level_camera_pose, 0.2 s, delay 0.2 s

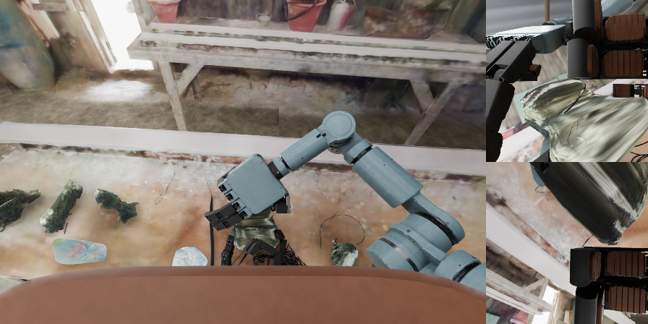R 15 524 321, 6 72 69, 97 -20 12, 143, tips -78 -44 123, -125 -203 92, -99 -215 88, -14 -82 62, 6 -92 53. L 31 579 242, -2 -27 96, 100 -2 2, 90, tips -80 60 117, -95 166 113, -65 165 113, -12 82 60, 8 92 52. Base. Head 0 50. Camera 679, 0 77 64, 100 0 0
R504631330506572569597480512143t500500500i500500500m500500500r500500500l500500500 L508645310498473596600498502090t500500500i500500500m500500500r500500500l500500500 B500500500 E500500

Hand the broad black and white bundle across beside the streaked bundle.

R504632330507574567597481511145i500501501m500501501 L508645310498473596600498502042t499500500m500501500l500500499
